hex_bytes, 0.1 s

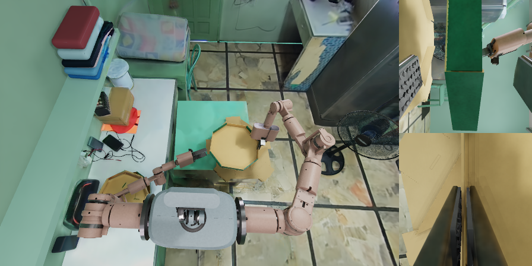R 382 1149 445, -6 94 -35, -99 0 17, 3. L 27 1160 414, 93 0 37, 0 -100 0, 72. Camera 1345, 0 90 43, 100 0 0

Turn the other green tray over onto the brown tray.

800800800800800800FFF7F280484D80080080024C
